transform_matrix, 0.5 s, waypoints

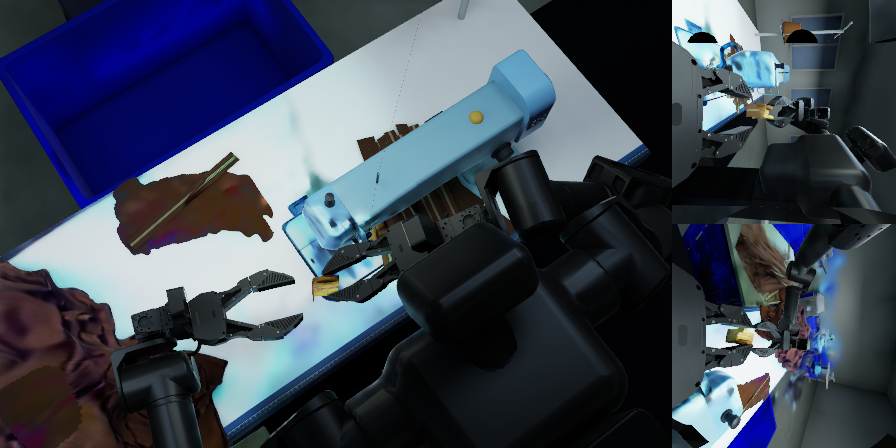R 244 71 213, 25 85 -45, 96 -28 1, 34. L 268 136 168, -35 -94 0, -94 35 0, 58. Camera -49 268 1531, 27 -18 -95, -56 -83 0
right matrix: 0.121 0.960 0.254 0.244 0.438 -0.281 0.854 0.071 0.891 0.008 -0.455 0.213; gripper: 0.034
left matrix: 0.003 -0.937 -0.348 0.268 -0.003 0.348 -0.937 0.136 1.000 0.004 -0.002 0.168; gripper: 0.058

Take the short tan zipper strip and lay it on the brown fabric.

right matrix: 0.122 0.960 0.253 0.244 0.439 -0.281 0.854 0.071 0.890 0.007 -0.455 0.213; gripper: 0.025
left matrix: 0.005 -0.908 -0.420 0.264 0.003 0.420 -0.908 0.103 1.000 0.003 0.005 0.165
